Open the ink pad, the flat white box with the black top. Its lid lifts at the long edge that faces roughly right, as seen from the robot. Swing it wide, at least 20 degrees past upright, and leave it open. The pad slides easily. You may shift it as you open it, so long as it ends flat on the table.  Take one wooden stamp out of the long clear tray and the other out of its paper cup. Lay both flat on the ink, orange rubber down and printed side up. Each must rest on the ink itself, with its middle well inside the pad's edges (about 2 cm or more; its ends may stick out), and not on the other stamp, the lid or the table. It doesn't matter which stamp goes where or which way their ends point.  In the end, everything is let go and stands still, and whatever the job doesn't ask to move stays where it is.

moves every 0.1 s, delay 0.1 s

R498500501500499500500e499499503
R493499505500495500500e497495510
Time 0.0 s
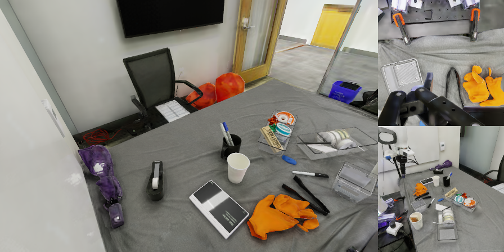C538 R628590324504597477413493451087e689488243

R485497512500489500500e493490522
R475496520500482499500e487484537
R464497528501476498500e479479553
R453501534500470497500e468477566
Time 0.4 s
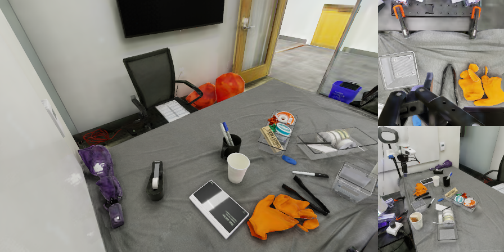C538 R624589327506598479419492442087e687486248

R441506538500465496500e455478577
R431514541499461495500e441482583
R421522541499458493500e426488584
R412532539500456492500e413498580
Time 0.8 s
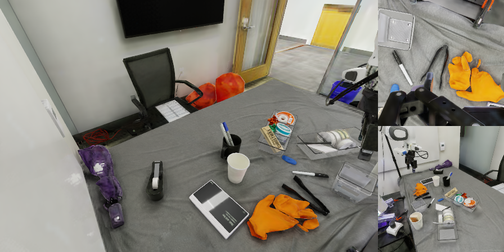C538 R604590336515598486448496415087e675481267

R404542534500454491500e402508572
R399551527501452490500e395520562
R397558518501452490500e392531549
R398564509501452489500e393540535
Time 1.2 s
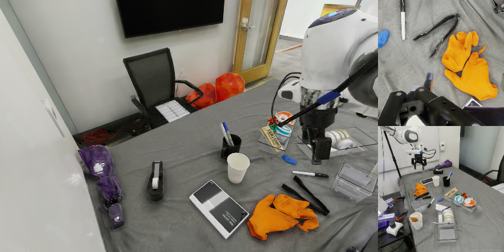C538 R576602341526597498492500400087e650484283

R403566502503454489500e397548519
R410566497504456489500e405552507
R419564493504459490500e416554498
R430558491504463491500e429552492
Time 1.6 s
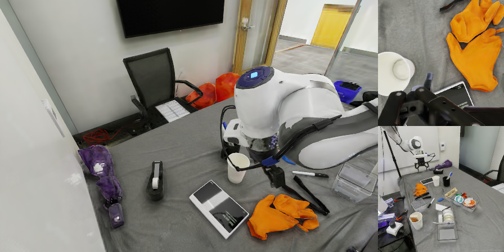C538 R549622336532594514537501407087e624495288

R443550492503469492500e442547489
R456539495503475493500e456539489
R470526500503482495500e471528491
R482513505502489497500e483517495
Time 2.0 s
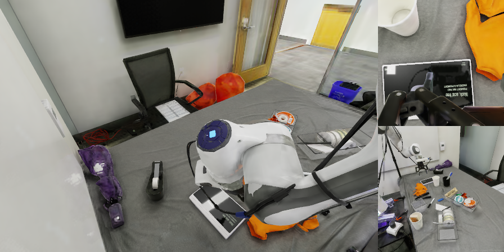C538 R536635330533591524559500419087e610505285

R491504508502494498500
R496499510501497499500
R499497509
R500498506
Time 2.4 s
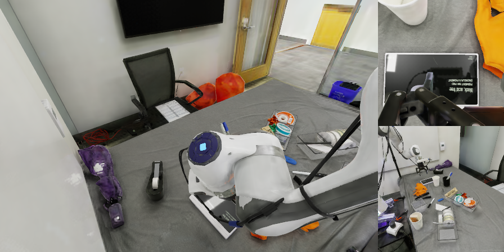C538 R532637331533591526563500423087e606509284

R501499504
R501500503
R501500502
hold
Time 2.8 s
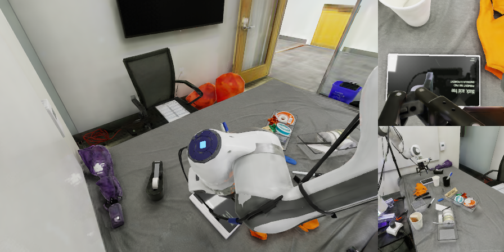C538 R532637332533591527564499423087e606509284

hold
hold
hold
hold
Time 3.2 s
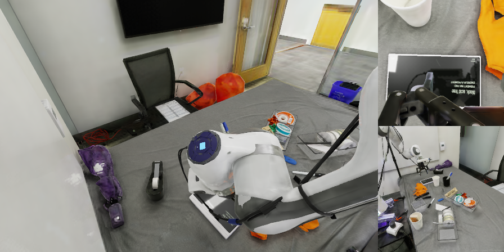C538 R532637332533590527565500424087e606509284

hold
R504507508
R508515515500500501500
R515530530499500502500
R520544542498499504500
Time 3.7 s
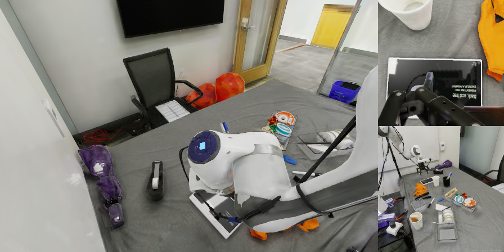C538 R534638334534590528564499424087e606510285

R523552545497499505500
R523554543497500505500
R515549527497500504500
R506543512498500503500
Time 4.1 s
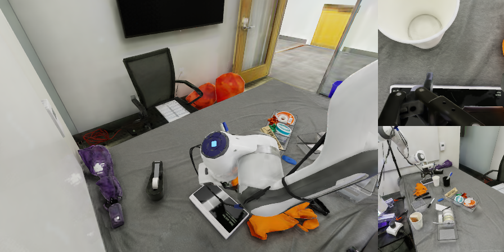C538 R540652348532591527564500424087e603516290

R498533499498499503500
R491526494499499503500
R485516488499502503500
R481509483499505503500
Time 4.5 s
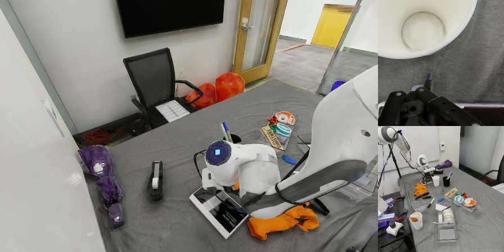C538 R542662349532591526565499424087e600522293

R479505476499512504500
R480503471499517503500
R480502469499520502500
R480503469499521502500
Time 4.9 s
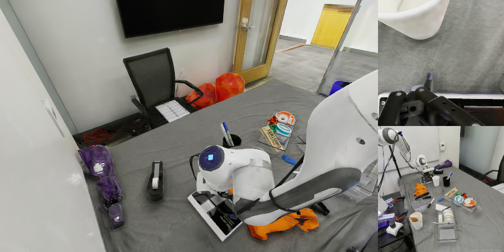C538 R537663345533591524559500419087e598524292

R478504470499522502500
R478505471499522502500
R477506473499523502500
R475506474499523502500
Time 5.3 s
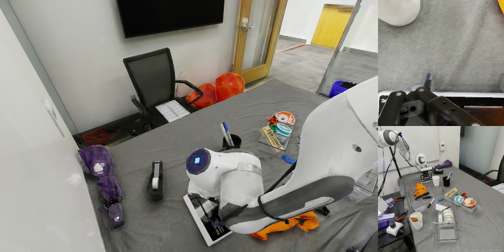C538 R532662337536591519544501410087e596527290

R481497479498520502500
R488488484498516502500
R494477489496519505500
R498469492494522508500
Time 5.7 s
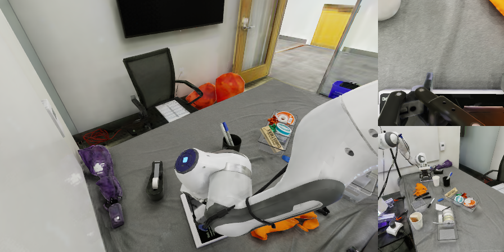C538 R527661332538592513529501404087e595529289

R498468493491529513500
R497469495488534516500
R497473494487537518500
R495476492487538520500
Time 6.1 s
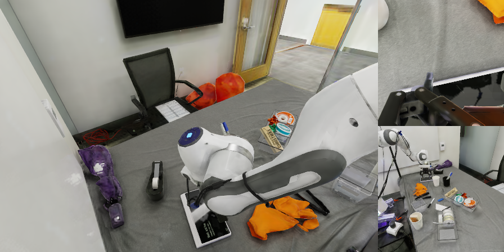C538 R524653333527596495501495400087e599524293

R495478490487538520500
R495478488487539520500
R496480488487539519500
R497481490488539519500
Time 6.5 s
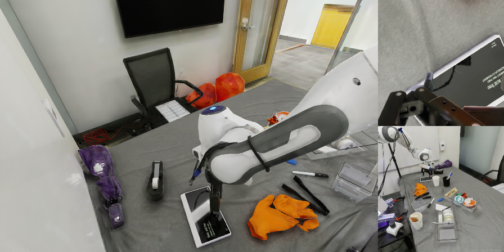C538 R519649332503597477468479407087e604518298

R499485492488539518500
R502489493488539518500
R504492495488539518500
R507495497488538517500
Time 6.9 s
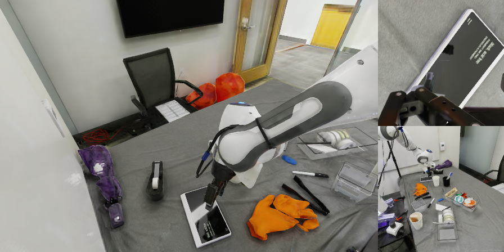C538 R515647331474591469443460429087e609513303

R509496499489537517500
R509496501490536516500
R510495502491532514500
R510496503492529512500
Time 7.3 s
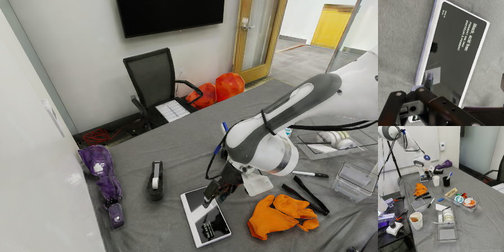C538 R513648330450582471432442454087e613512308

R510497503493525510500
R509500504494521508500
R510502503496516505500
R510503503497512502500
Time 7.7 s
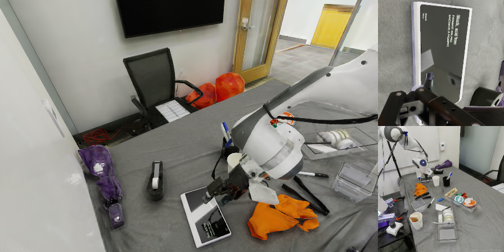C538 R513647331433571479432430478087e617512313

R509502502498508500500
R508501501499505499500
R508500501500504499500
R508500502500504498500
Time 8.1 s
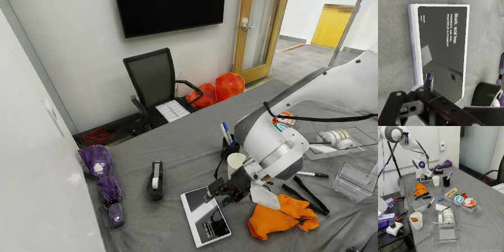C538 R514647331431570481433429481087e617513314

R508501503500504498500
R508501502500503498500
R506501501
R505501499
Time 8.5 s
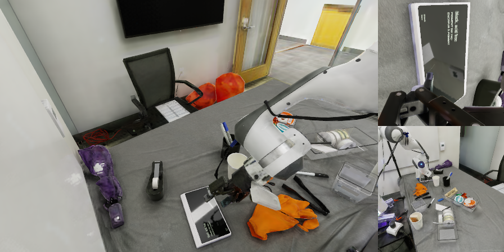C538 R515647332431571483431429483087e618513315

R504500498
R502500498
hold
hold
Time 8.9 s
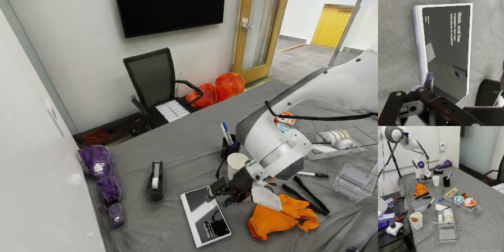C538 R515648331432571483431430484087e618513315

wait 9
R501504501
R501509502
R501516504500499500500
R501521505
R500523505
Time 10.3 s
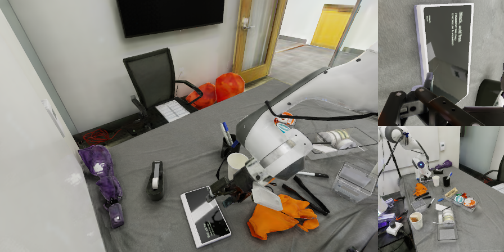C538 R516649332432572484430430483087e618513315

R498523505499499500500
R495518504
R492514504
R492510503
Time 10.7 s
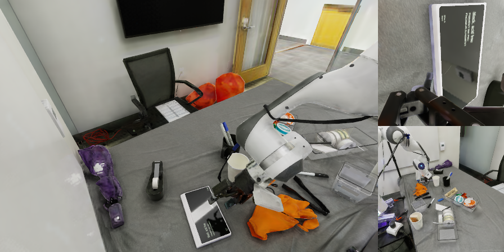C538 R518652332433573483430431483087e617514316

R492509503
R492508503
R492508503
R494508502
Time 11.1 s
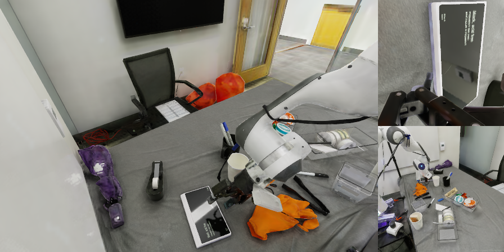C538 R517652333433572483430431483087e617515317

R496507501
R497505500
R498502500
R499499500
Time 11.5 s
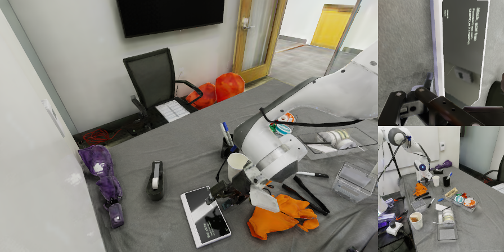C538 R516655333432571482431430482087e616517318

R501498500
R502498500
R502498499
R502498499
R502498499
R502498499
R502498499
R502498499
R502498499
R502498499
R502498499
R502498499
R502498499
R501498499
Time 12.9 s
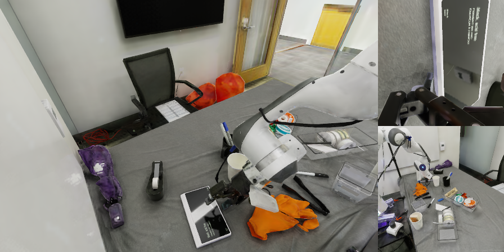C538 R516655333432572482431430482087e616518317

R501500500
R500503500
R499505500
R499506500
R498507500
R498508500
R497510500
R497511500
R496512500
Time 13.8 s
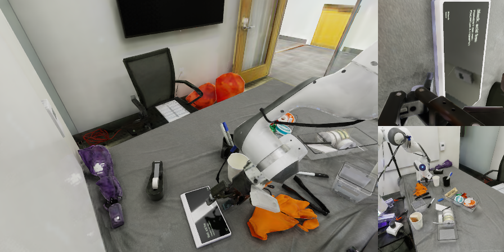C538 R516655333433572482430430482087e616517317

R496513500
R495513500
R495514501
R494514502
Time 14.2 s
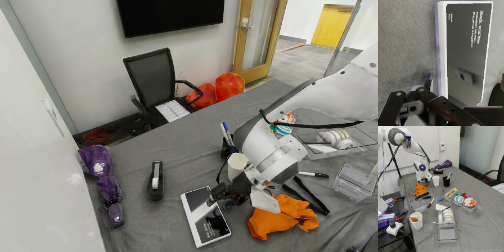C538 R517656332433572482430431483087e615518317

R493514502
R492512502
R492511503
R491510503
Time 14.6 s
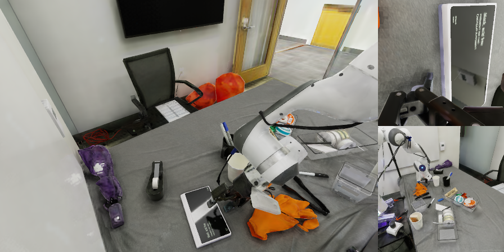C538 R517657332434572482430431483087e615518317

R491510503
R493510503
R495510502
R497510501
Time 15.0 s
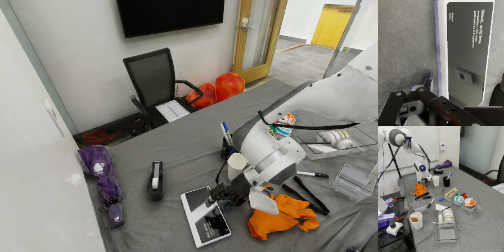C538 R516657332432572482430430483087e615519317

R498510501
R499510501
R500510500
R500500500
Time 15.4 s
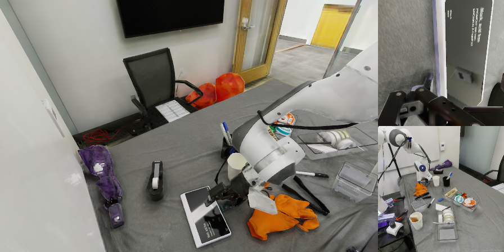C538 R515657333432571483431430483087e614519317

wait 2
R501499500
R501498500
R501498500
R501498499
R500498499
R498498499
R496498498
R495498498
R494498497
R494498497
R493498497
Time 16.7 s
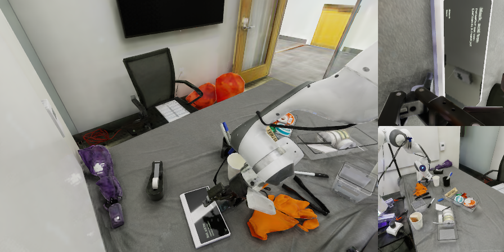C538 R513657332432571483432429482088e614520317

R493498497
R493497497
R493497498
R494497498
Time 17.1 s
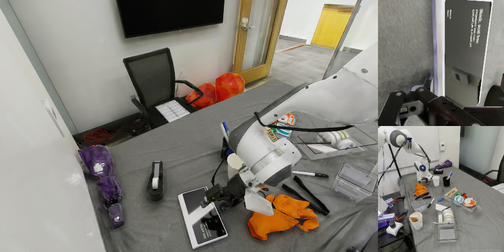C538 R511657332431570482432429482088e613520317

R494496498
R494496498
R494495498
R493494498
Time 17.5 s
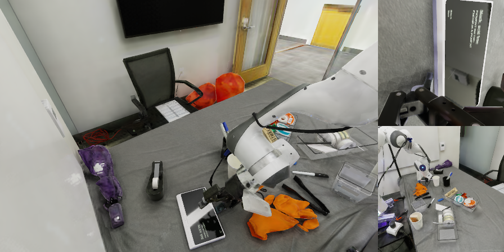C538 R510657331431570482432429482088e612521316

R493493498
R493492498
R493491499
R494490499
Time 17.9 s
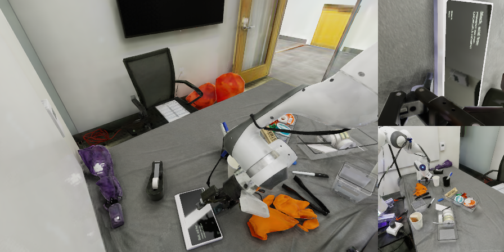C538 R507657330431570482432429482088e611522316

R495490500
R497490501
R498490501
R499490501
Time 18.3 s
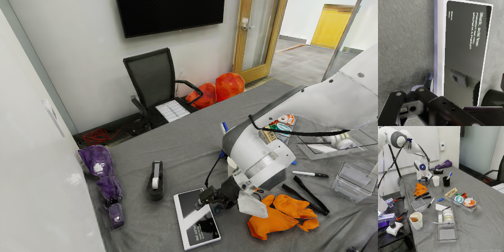C538 R506657329431571482432429482088e610522315

R499490502
R500491501
R500491500
R501492499
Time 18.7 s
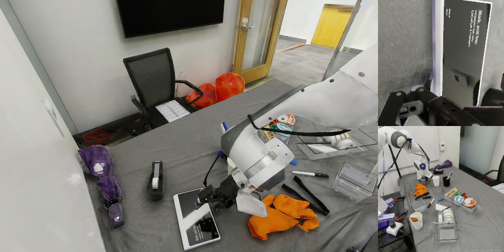C538 R506656330432572482431430482088e610522315

R502493499
R502495499
R503497499
R504499498
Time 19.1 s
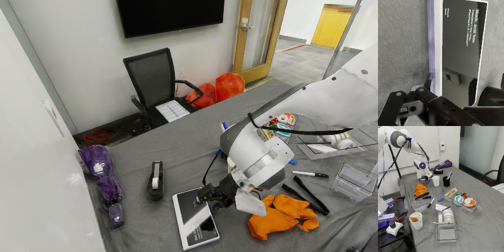C538 R505654330432572483431430483088e611521315

R505500498
R504501498
R503501499
hold
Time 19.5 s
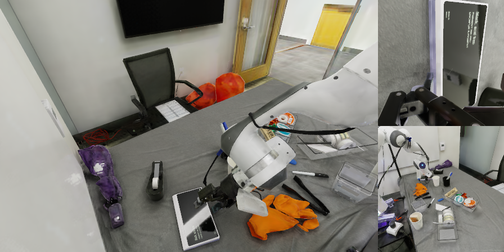C538 R506654330433572483430431482088e611521315

hold
hold
hold
hold
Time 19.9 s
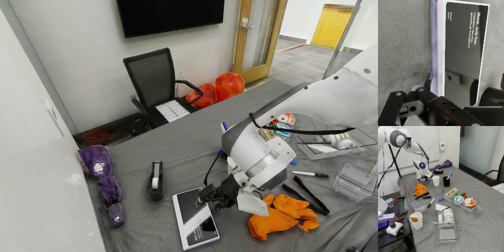C538 R507654330433572483430431483088e611521315

hold
hold
hold
hold
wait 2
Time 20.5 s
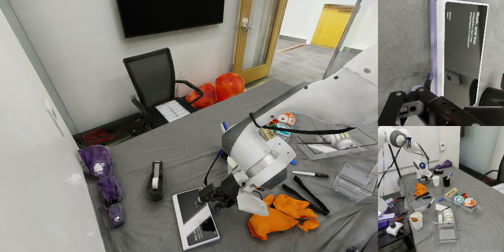C538 R506654330432572482430430483088e611520315

hold
R503500501
R506500502
R507502502
R506503502
R504504501
R503505500
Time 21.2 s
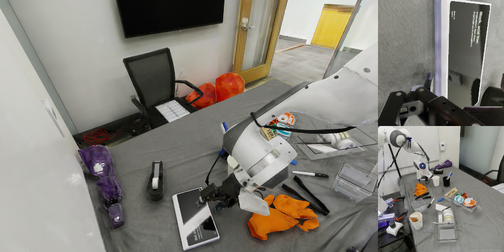C538 R508655330433572482430430483088e612520315

R500504500
R499504500
R496503500
R494503499
R493503499
R491503499
R489502499
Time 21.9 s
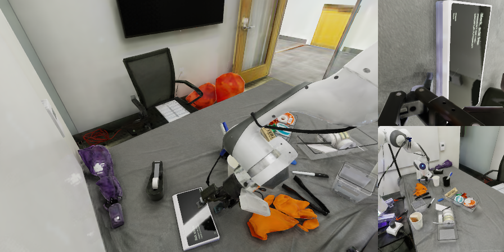C538 R508655330432571482431430483087e612520315

R488501499
R487499499
R487498499
R487497499
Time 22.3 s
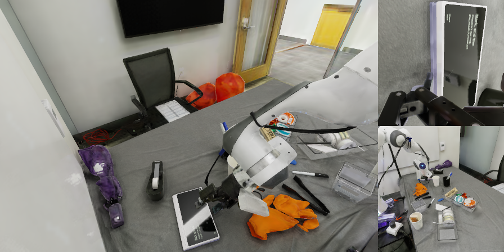C538 R506653329432571481432429482087e612520315

R488495500
R488494500
R488493500
R488492500
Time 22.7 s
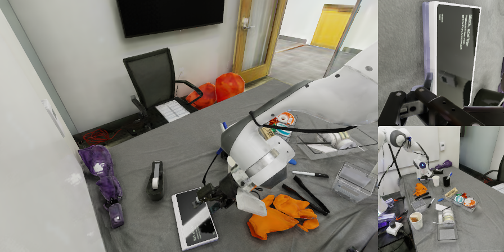C538 R504652328431570481432429482087e611520315

R489492500501502498500
R490494500501502498500
R491495501502502498500
R493499502502502497500
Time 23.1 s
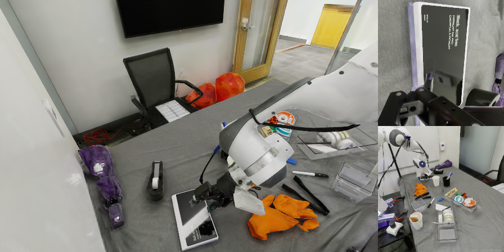C538 R502649328431569481433428483087e612519314

R495502502502502497500
R496508502501502497500
R497512503501502497500
R495515502501502497500
